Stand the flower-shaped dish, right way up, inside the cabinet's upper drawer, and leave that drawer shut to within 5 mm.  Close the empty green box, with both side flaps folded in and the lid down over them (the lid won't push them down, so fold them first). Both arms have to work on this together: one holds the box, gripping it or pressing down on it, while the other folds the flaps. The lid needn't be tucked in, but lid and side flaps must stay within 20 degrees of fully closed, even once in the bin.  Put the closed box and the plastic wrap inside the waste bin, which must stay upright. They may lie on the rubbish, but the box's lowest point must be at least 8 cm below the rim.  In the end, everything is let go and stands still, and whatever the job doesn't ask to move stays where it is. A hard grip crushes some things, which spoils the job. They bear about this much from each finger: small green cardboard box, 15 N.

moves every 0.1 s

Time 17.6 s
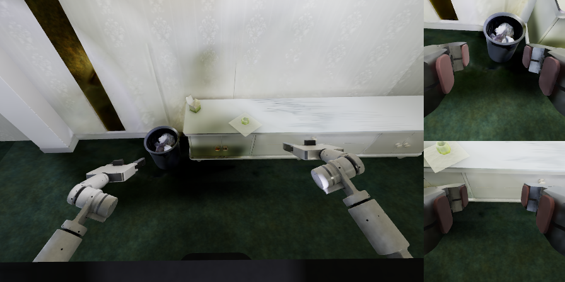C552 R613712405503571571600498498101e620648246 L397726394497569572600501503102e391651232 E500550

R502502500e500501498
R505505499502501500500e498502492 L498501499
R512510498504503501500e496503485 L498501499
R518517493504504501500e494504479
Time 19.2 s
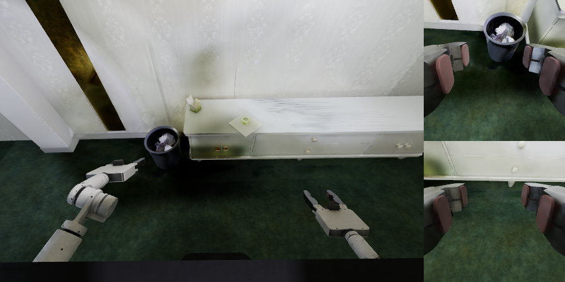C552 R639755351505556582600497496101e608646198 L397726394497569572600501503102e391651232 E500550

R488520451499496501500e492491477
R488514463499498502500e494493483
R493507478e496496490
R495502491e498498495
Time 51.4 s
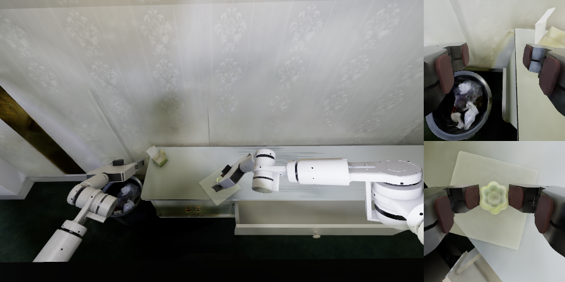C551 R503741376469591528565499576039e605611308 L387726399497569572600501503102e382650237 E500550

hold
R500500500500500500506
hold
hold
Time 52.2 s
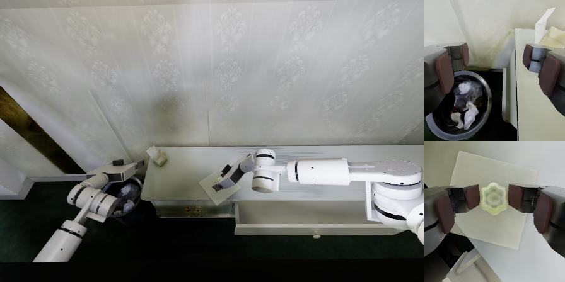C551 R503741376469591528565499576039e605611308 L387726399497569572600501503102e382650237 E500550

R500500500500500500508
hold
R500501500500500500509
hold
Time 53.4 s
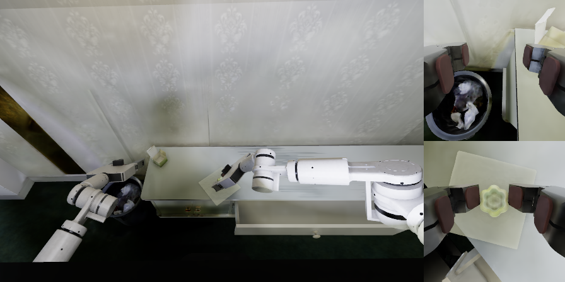C551 R503740376469591528565499576039e605611308 L387726399497569572600501503102e382650237 E500550

hold
R500500500500500500510
hold
R500494500500500500509
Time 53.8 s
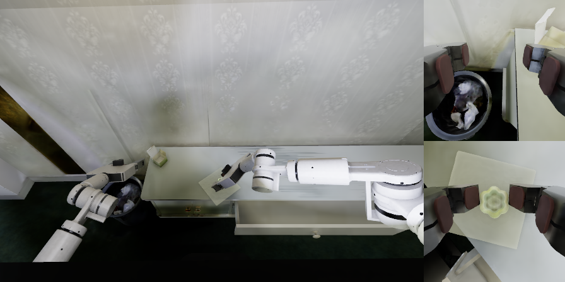C551 R503740376469591528565499576039e605611308 L387726399497569572600501503102e382650237 E500550

R500488500
R500490499500500500509
R500489501
R500487501
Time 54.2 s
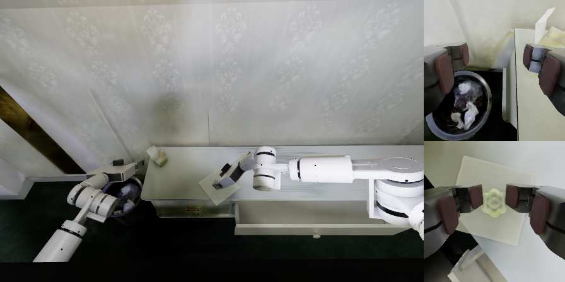C551 R502736375469591528565499576037e607609309 L387726399497569572600501503102e382650237 E500550

R500489501
R500489501
R500487500
R500489500
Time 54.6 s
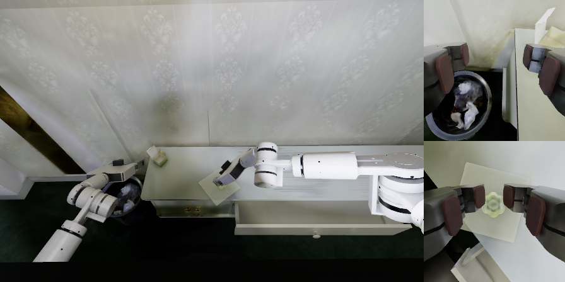C551 R502731376469591528565499576037e608607310 L387726399497569572600501503102e382650237 E500550

R499495500
Re500504497
Re500504497
hold
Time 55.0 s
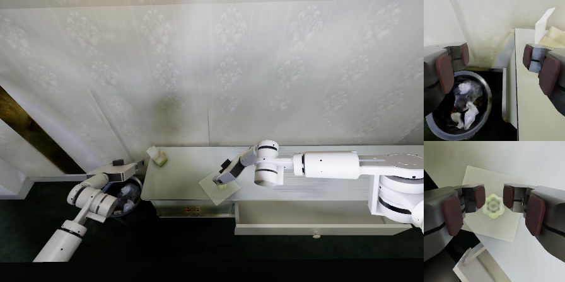C551 R502729376468591528565500576038e609607310 L387726399497569572600501503102e382650237 E500550

hold
hold
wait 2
R500500500500500500540
R501500500500500500540
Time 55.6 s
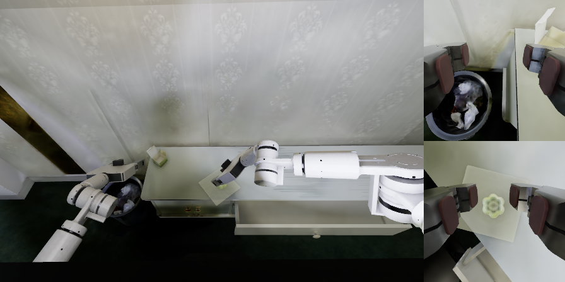C551 R502729376468591528565500576071e609607310 L387726399497569572600501503102e382650237 E500550

R501500500500500500511
hold
hold
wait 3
R503504497
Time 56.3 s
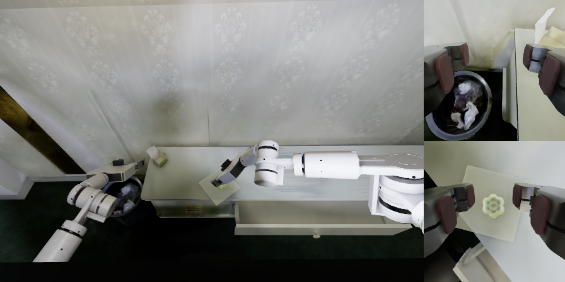C551 R502729376468591528565499576076e609608310 L387726399497569572600501503102e382650237 E500550

R505507495
R506508494
R506507494
R505508496
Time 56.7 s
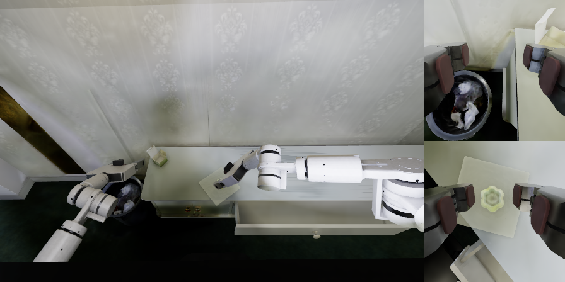C551 R505732374469591528565499576076e611609308 L387726399497569572600501503102e382650237 E500550

R502508497
R502508498
R502507498
R501506498
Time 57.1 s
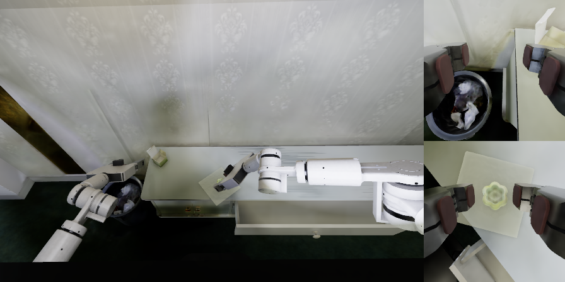C551 R505735372468591528565499576076e611611307 L387726399497569572600501503102e382650237 E500550

R501506499
R501504499
R501504500
R500504500
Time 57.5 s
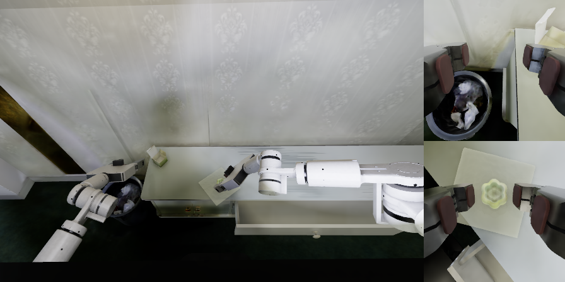C551 R506737372468591528565499576076e611612307 L387726399497569572600501503102e382650237 E500550

R500504500
R499504500
R500503500
R500503500
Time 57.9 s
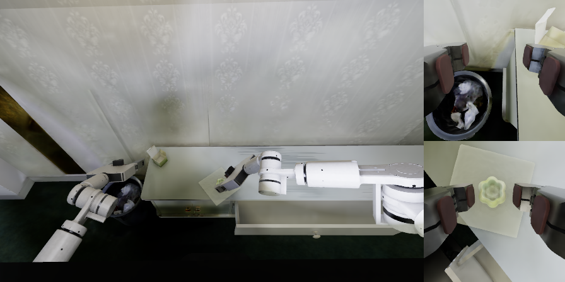C551 R506739373469591528565499576076e611612306 L387726399497569572600501503102e382650237 E500550

R499503500
R499503500
R499502500
R500502500
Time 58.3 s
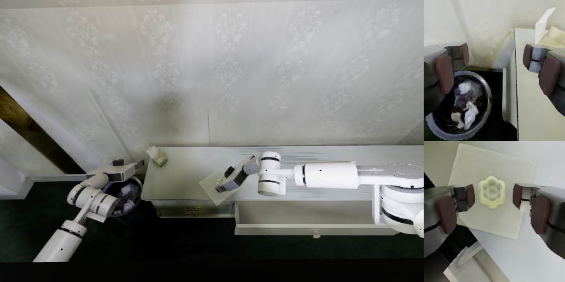C551 R506740373469591528565499576076e610613306 L387726399497569572600501503102e382650237 E500550

R500502500
R500503500
R500503500
R500502500
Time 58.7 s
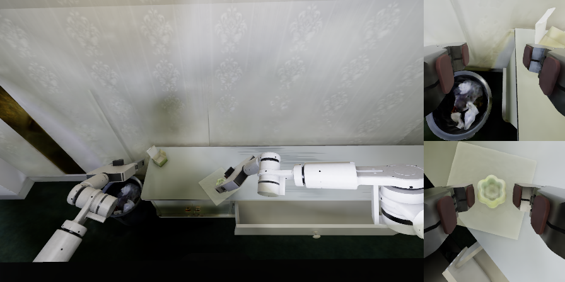C551 R506741373469591528565499576076e610613306 L387726399497569572600501503102e382650237 E500550

R500502500
R500503500
R500502500
Re499496503
